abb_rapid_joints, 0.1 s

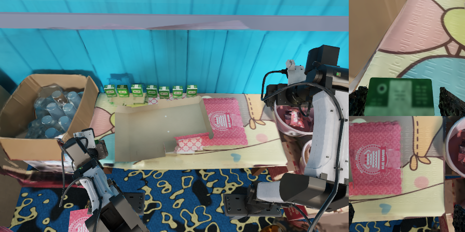R joints -14 77 99 -84 -5 -11, 277 -310 318, 47 -1 -88, -3 -100 0, 94. L joints 42 45 11 -8 17 16, 216 382 68, 73 24 -64, 31 -95 0, 68. Camera -147 49 854, 55 -1 -83, 1 -100 1
T_ROB_R: MoveAbsJ [-14.0,77.5,99.3,-83.9,-5.4,-11.4], vmax, fine, tool0;
T_ROB_R: g_MoveTo 93.9;
T_ROB_L: MoveAbsJ [41.7,44.8,10.9,-8.5,17.1,15.5], vmax, fine, tool0;
T_ROB_L: g_MoveTo 67.8;

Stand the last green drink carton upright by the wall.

T_ROB_R: g_MoveTo 94.0;
T_ROB_L: g_MoveTo 64.3;
